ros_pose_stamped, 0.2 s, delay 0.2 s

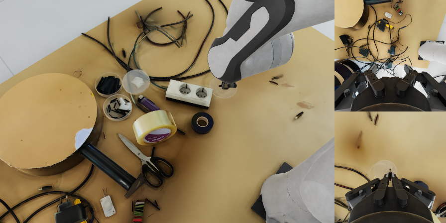R 335 -473 53, -1 0 -100, -64 77 1, 8. L 329 319 312, 0 0 -100, -100 -1 0, 85. Camera 151 0 750, 32 -35 -88, -74 -67 -1
right_pose: {position: {x: 0.3345, y: -0.4731, z: 0.0534}, orientation: {x: 0.342, y: -0.940, z: -0.002, w: 0.004}}
right_gripper: {position: 0.0080}
left_pose: {position: {x: 0.3287, y: 0.3187, z: 0.3115}, orientation: {x: -0.709, y: 0.705, z: 0.000, w: 0.000}}
left_gripper: {position: 0.0850}

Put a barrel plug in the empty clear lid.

right_pose: {position: {x: 0.3351, y: -0.4748, z: 0.0446}, orientation: {x: 0.342, y: -0.940, z: -0.002, w: 0.003}}
right_gripper: {position: 0.0002}
